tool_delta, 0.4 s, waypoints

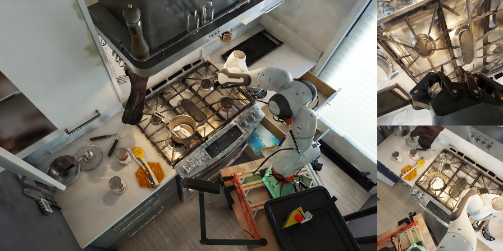R 197 1335 1029, -22 97 9, -94 -19 -30, 45. Camera 1531, 0 88 48, 100 0 0

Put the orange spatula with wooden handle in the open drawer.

R546707523488506491499
